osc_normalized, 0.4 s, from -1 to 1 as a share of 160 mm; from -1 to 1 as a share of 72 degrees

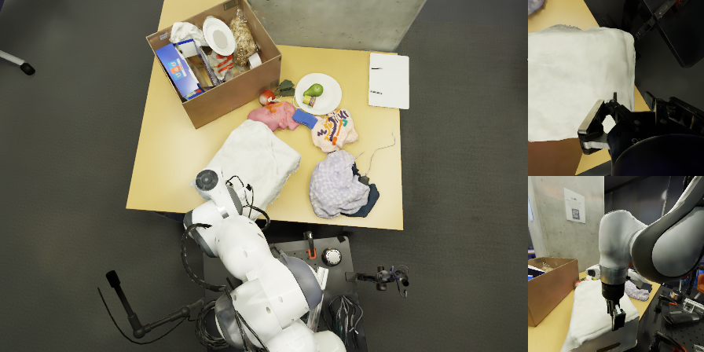R 505 229 191, -1 0 -100, -76 64 1, 65. Camera 276 76 1428, 25 -2 -97, -6 -100 0

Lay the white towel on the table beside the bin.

[-0.003, -0.004, -0.061, 0.000, 0.000, 0.000, -0.47]
